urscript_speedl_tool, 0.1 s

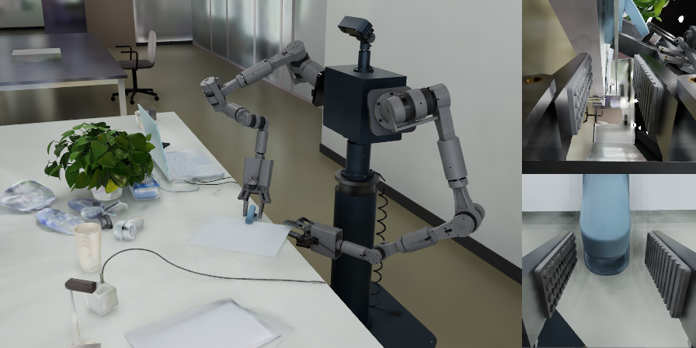R -29 815 1822, -12 93 -35, -95 -1 32, 46. L 94 830 1742, -79 -1 62, -2 -100 -4, 28. Camera 840, 0 34 94, 100 0 0

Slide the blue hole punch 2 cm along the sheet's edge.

speedl(in_tool([0.011, -0.023, -0.004, 0.00, 0.00, 0.00]), a=5) # right
rq_move(123) # right
speedl(in_tool([0.000, 0.000, 0.000, 0.00, 0.00, 0.00]), a=5) # left
rq_move(161) # left
